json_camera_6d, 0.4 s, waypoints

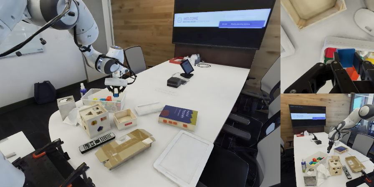R -171 7 1023, -10 78 62, -99 -6 -9, 29. Camera 643, -2 -89 -45
{"arm": {"position": [-0.171, 0.007, 1.023], "rotation": [0.028, 0.623, -0.782, -0.994, -0.063, -0.086], "gripper": 0.029}}

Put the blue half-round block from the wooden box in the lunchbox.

{"arm": {"position": [-0.225, -0.013, 1.127], "rotation": [-0.134, 0.651, -0.747, -0.988, -0.149, 0.048], "gripper": 0.000}}
